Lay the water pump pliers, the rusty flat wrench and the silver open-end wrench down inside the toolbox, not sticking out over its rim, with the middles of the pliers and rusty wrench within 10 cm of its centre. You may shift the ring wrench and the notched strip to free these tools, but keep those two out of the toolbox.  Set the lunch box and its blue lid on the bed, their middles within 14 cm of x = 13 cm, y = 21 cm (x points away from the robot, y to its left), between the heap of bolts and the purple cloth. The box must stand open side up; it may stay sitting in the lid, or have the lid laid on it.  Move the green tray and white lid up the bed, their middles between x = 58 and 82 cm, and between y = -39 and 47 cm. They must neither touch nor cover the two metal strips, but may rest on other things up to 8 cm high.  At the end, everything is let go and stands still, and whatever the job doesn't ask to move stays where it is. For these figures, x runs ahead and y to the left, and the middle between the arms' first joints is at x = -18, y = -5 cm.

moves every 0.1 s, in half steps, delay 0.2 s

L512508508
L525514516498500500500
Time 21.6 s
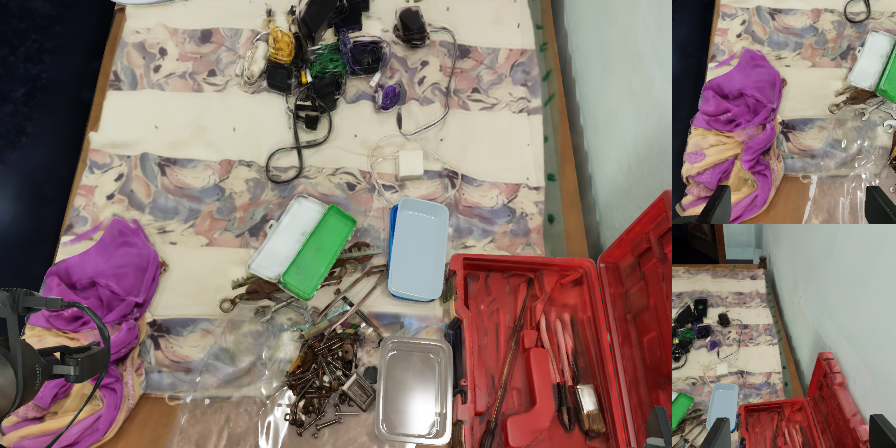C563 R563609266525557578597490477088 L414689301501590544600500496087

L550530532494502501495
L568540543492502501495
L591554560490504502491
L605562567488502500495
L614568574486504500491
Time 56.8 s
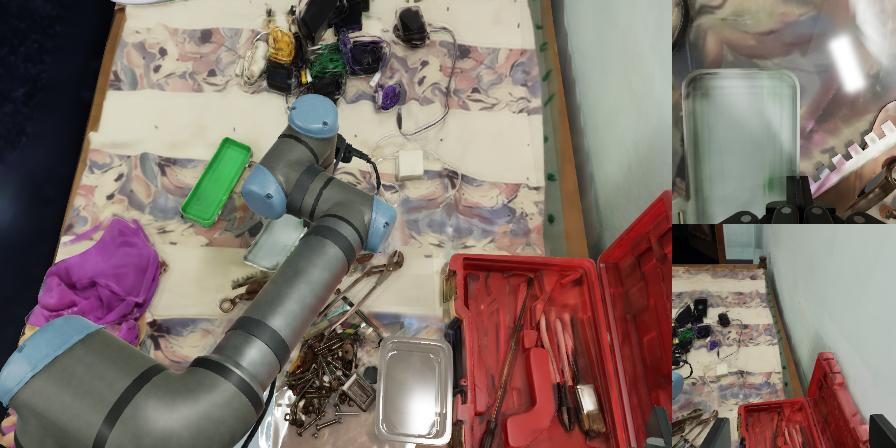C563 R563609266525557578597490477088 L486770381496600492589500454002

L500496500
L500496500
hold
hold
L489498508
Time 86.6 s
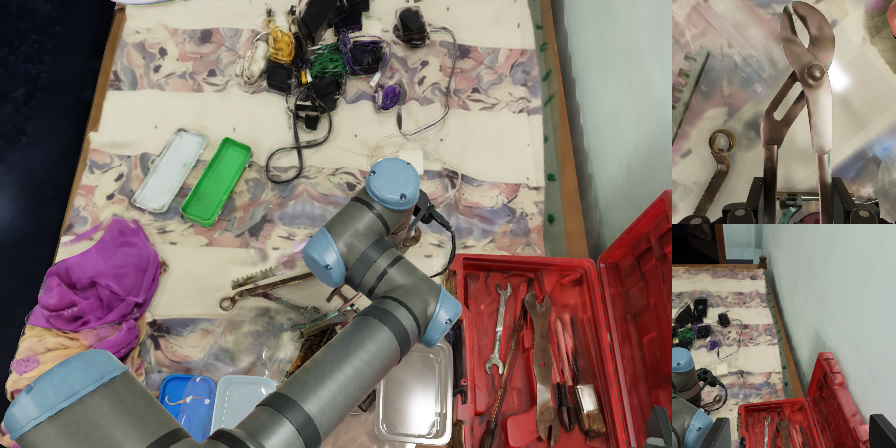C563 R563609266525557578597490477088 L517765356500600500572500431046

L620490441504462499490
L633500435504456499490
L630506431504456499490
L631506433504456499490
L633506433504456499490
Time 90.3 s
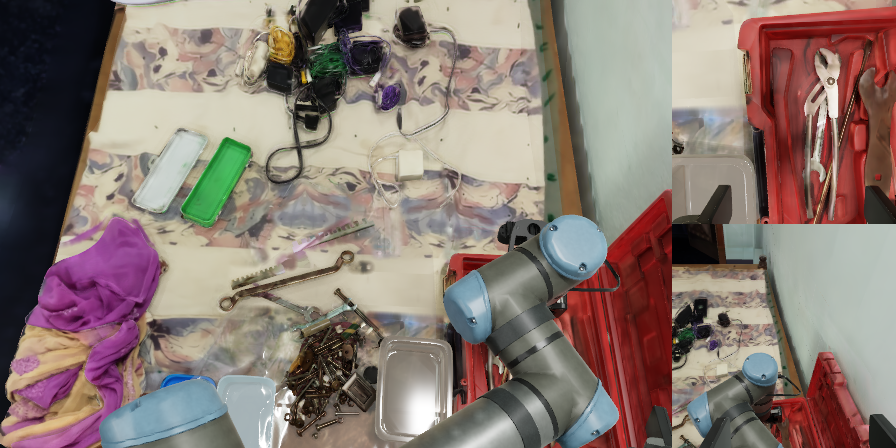C563 R563609266525557578597490477088 L565744328498600507599502489087

hold
hold
hold
hold
hold
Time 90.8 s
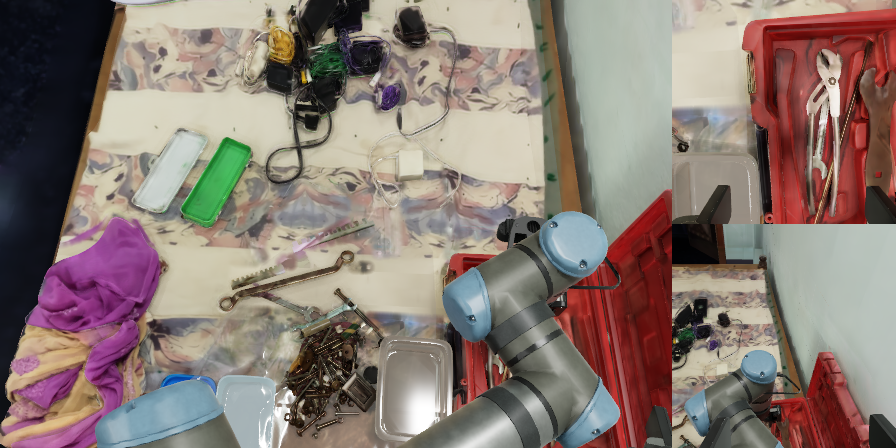C563 R563609266525557578597490477088 L565743328498600507599503489087

hold
hold
hold
hold
hold
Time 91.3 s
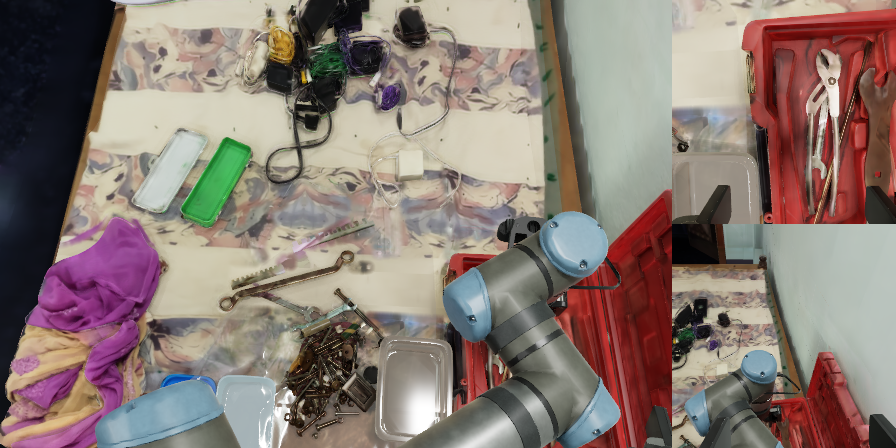C563 R563609266525557578597490477088 L565742328498600507599502489087

hold
hold
hold
hold
hold
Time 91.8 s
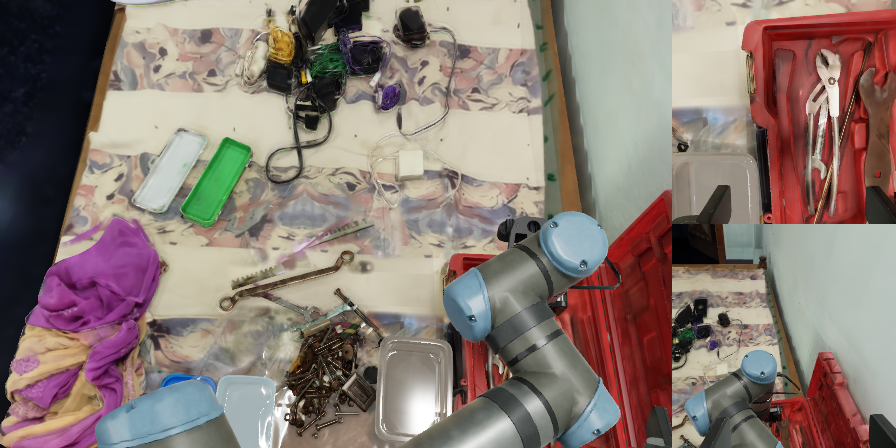C563 R563609266525557578597490477088 L565742328498600507599502489087

done
